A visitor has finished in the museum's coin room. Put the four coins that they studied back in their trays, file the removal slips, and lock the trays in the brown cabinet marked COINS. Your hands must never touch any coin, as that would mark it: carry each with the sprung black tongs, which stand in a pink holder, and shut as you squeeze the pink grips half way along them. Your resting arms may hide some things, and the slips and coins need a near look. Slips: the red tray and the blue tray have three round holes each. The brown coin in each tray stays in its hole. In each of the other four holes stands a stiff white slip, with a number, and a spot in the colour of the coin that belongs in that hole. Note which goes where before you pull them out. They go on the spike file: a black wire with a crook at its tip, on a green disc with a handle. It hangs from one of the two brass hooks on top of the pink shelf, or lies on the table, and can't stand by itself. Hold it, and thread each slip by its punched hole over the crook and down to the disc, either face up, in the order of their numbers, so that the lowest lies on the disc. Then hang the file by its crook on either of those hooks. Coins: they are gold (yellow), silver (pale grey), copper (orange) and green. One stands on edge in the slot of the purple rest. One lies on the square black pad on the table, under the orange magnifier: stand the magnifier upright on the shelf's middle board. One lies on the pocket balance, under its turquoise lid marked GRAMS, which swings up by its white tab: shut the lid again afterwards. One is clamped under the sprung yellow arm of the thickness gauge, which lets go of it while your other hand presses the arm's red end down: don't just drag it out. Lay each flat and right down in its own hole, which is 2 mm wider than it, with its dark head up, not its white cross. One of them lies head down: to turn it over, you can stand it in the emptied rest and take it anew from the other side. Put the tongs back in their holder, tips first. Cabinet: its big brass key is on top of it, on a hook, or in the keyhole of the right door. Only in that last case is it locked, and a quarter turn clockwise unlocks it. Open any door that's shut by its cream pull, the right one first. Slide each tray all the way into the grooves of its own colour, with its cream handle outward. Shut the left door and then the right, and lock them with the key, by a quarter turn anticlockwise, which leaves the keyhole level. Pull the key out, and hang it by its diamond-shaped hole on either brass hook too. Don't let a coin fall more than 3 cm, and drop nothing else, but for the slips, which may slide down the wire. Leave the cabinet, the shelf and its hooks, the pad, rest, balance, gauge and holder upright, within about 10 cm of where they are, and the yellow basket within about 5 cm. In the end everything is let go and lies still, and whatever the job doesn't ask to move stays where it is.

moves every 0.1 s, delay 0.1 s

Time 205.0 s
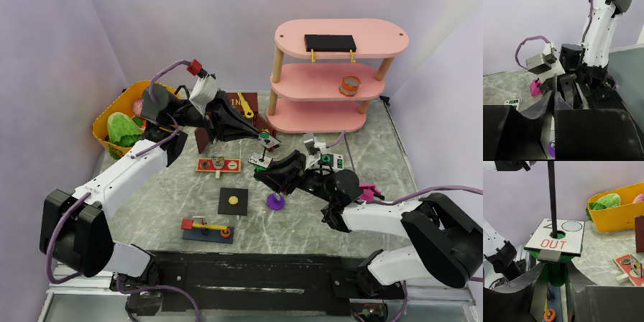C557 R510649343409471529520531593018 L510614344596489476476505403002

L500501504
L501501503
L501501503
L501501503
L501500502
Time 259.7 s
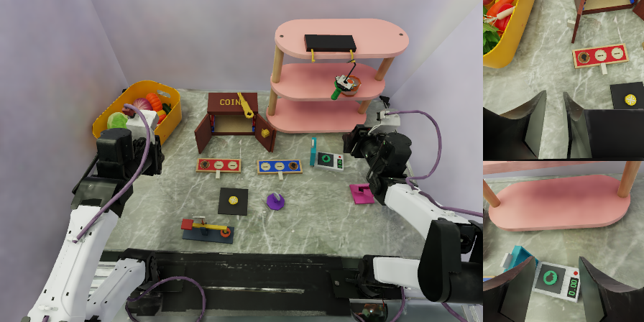C557 R590670385493527596599510505051 L444655358516550585599498483018

R516523471473496493505
R516523470473496493500
R515523469473496492500
R515522469473496492500
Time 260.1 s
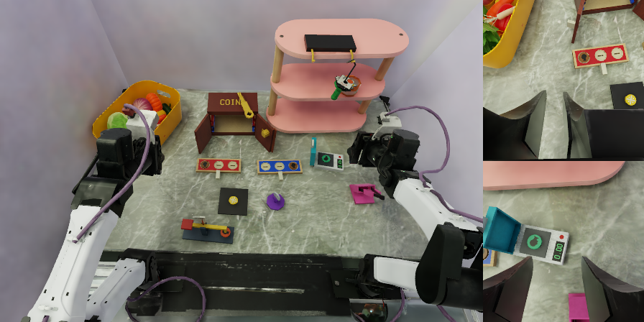C557 R595678377494551586600506504055 L444655358516550585599498483018

R515523469472496492505
R517526468471496493505
R517527467472497493505
R516523469474497493500
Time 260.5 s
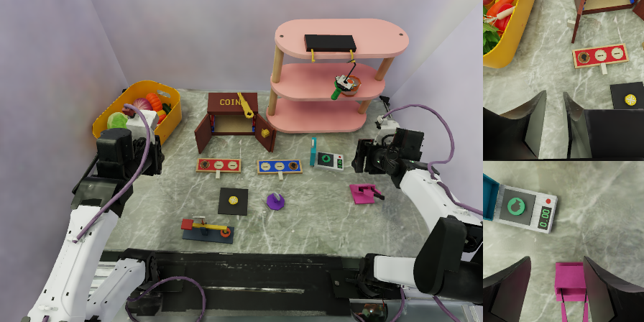C557 R600685370494571570600502506060 L444655358516550585599498483018

R514516473479497494500
R511510478485498495500
R509507481491499496500
R506505484494499497500
